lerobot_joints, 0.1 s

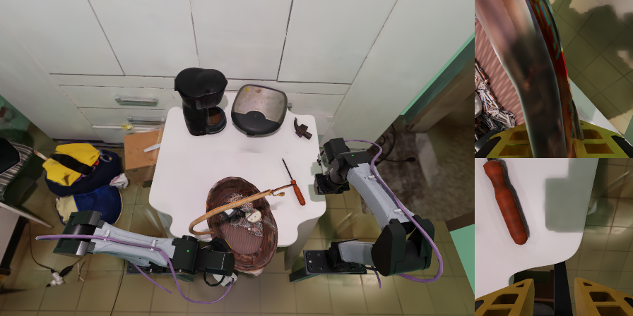R joints 9 77 58 -67 0 4, 226 -276 123, 7 1 -100, 7 -100 0, 25. L joints -98 63 33 -39 -22 50, 30 81 81, 32 -38 -87, -50 71 -49, 14. Camera -119 43 972, 49 -1 -87, 0 -100 1
{"right_j1.pos": 8.6, "right_j2.pos": 77.2, "right_j3.pos": 58.1, "right_j4.pos": -67.0, "right_j5.pos": 0.1, "right_j6.pos": 4.5, "right_grip.pos": 27, "left_j1.pos": -98.1, "left_j2.pos": 63.1, "left_j3.pos": 33.1, "left_j4.pos": -39.5, "left_j5.pos": -21.8, "left_j6.pos": 50.1, "left_grip.pos": 15}

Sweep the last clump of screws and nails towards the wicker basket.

{"right_j1.pos": 8.6, "right_j2.pos": 77.2, "right_j3.pos": 58.1, "right_j4.pos": -67.0, "right_j5.pos": 0.1, "right_j6.pos": 4.5, "right_grip.pos": 26, "left_j1.pos": -80.8, "left_j2.pos": 58.1, "left_j3.pos": 30.6, "left_j4.pos": -38.3, "left_j5.pos": -13.8, "left_j6.pos": 65.6, "left_grip.pos": 0}
